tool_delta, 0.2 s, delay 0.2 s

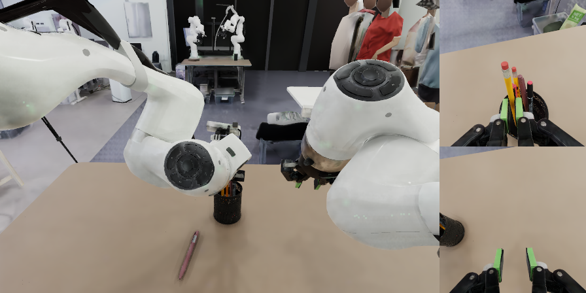R 205 344 477, 11 82 56, 98 -1 -18, 31. L 9 390 573, 15 59 79, 99 -2 -17, 6. Camera 535, 0 47 89, 100 -1 0

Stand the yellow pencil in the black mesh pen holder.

R500500500500500500501 L483500509500501500494
